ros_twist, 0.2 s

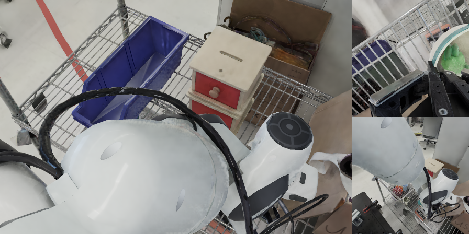R 614 -159 79, 2 1 -100, 48 88 1, 5. Camera 281 -184 907, 44 30 -85, 57 -82 0

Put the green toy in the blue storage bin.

twist: {linear: {x: 0.086, y: 0.022, z: -0.007}, angular: {x: 0.01, y: -0.01, z: -0.61}}
gripper: {position: 0.000}
